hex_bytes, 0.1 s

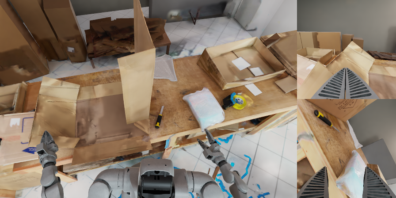R 422 1188 460, -26 35 90, 37 -83 42, 95. L -644 1046 414, -45 21 87, 89 -1 46, 0. Camera 1309, 1 84 55, 100 -2 0

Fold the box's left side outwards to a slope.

7BA80A8017FF8107BB33F7F37D380E8177FC7FEFFF
